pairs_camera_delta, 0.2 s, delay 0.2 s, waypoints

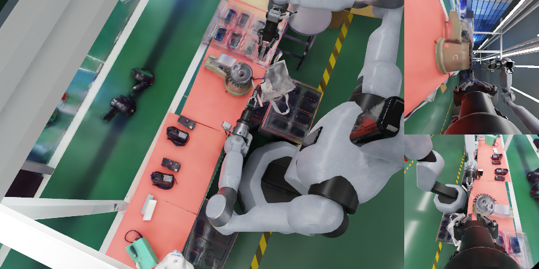R 260 -348 1297, -13 64 76, -95 -29 8, 17. L 252 -217 1331, 36 -93 10, -5 -13 -99, 5. Camera 1365, 0 -23 -97

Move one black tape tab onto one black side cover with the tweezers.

R: position x=+0 y=-1 z=+0 rotation rx=+0.1 ry=+0.0 rz=+0.1 grip=+1 | L: position x=+4 y=+1 z=-8 rotation rx=-0.3 ry=+0.2 rz=+0.3 grip=-5
